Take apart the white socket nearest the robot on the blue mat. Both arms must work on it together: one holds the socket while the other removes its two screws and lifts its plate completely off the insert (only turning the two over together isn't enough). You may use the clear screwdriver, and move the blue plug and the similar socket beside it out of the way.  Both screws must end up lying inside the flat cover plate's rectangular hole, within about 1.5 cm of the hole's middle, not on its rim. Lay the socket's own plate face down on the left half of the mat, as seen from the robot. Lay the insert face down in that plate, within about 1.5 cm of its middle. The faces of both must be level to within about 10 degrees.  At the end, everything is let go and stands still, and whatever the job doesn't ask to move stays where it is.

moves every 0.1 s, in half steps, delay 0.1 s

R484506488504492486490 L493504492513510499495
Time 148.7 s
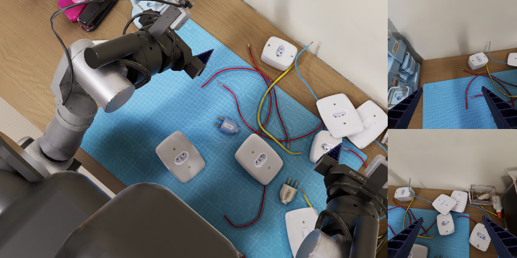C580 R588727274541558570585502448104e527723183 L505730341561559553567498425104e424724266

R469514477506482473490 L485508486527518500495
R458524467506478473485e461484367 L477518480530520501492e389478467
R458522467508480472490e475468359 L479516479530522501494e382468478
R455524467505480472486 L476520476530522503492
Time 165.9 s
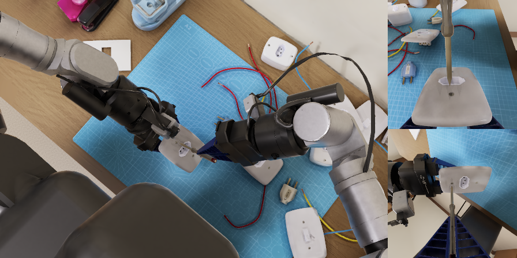C580 R505741277426567498562567458010e573677222 L497768283565561455444500417037e408672319

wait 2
R497506497502500506491
R497512497505500509491
R500514497505502509491
R500510500504502507491
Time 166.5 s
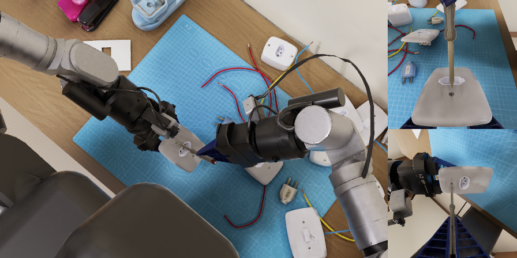C580 R504743277423564500559571461010e573679221 L497768283565561455444500417037e408672319

R500508500502502506491
R500506503
R497504503
R497502503
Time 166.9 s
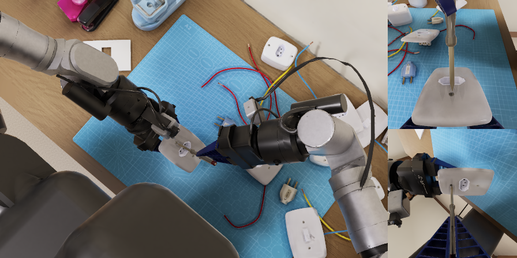C580 R504744277422562501557572462010e573681220 L497768283565561455444500417037e408672319

R497502503
R498502504
R500502503
hold
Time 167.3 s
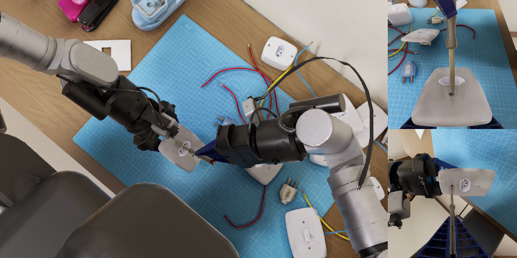C580 R504744277422562501557573461010e572681220 L496768283565561456444500417037e408672319

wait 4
R502498499
R501498502
hold
hold
R501500502
R501500504
R501500504
hold
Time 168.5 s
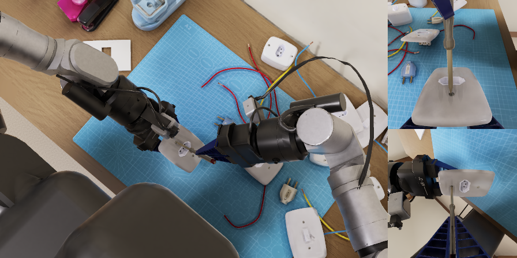C580 R504745277422562501557573461010e572681220 L496768283565561456444500417037e408672319

hold
R500498500
R497498497
R497500497
R497500497
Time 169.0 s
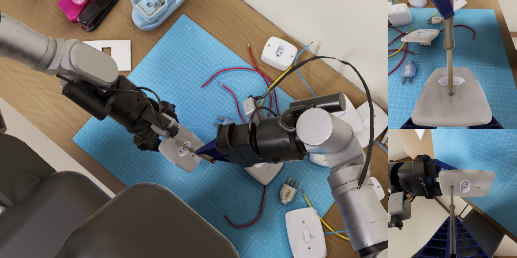C580 R504744278422562502557573461010e572681220 L496768283565561456444500417037e408672319

R499502498506492495491
R500502500515484490491
R500500500516480488491
R498500501516480488491
